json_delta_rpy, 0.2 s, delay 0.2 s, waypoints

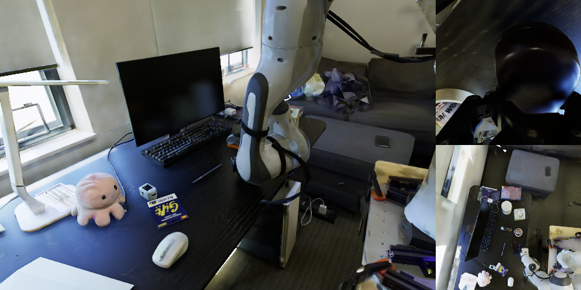R 507 -68 35, 38 -36 -85, 69 73 -1, 66. Camera 183 612 521, 49 -75 -45, -85 -52 -6

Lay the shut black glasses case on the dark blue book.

{"arm": {"position": {"x": -2.8, "y": 8.8, "z": 15.0}, "rotation": {"roll": 1.2, "pitch": 1.0, "yaw": 0.5}, "grip": 0.62}}
